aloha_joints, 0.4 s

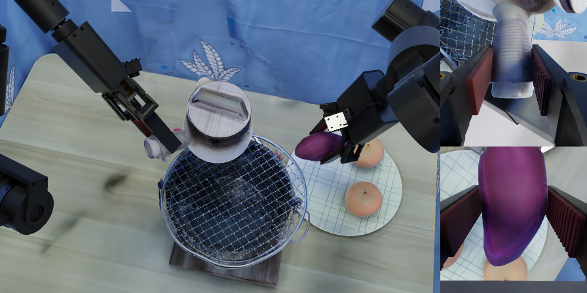R joints 14 99 60 58 -100 -58 39, 539 -158 125, 7 29 -95, 88 44 20, 55. L joints 27 103 -115 -85 -49 131 -25, 390 112 313, -31 -67 -67, -38 -56 73, 32. Camera -5 -47 1024, 49 9 -87, 17 -98 0
[0.467, 1.796, -2.009, -1.482, -0.852, 2.281, -0.434, 0.37, 0.239, 1.727, 1.048, 1.004, -1.754, -1.017, 0.687, 0.64]

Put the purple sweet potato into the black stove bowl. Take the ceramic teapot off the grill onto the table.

[0.354, 1.676, -1.993, -1.418, -0.992, 2.304, -0.531, 0.00, 0.432, 1.717, 1.007, 1.075, -1.843, -1.156, 0.724, 0.16]
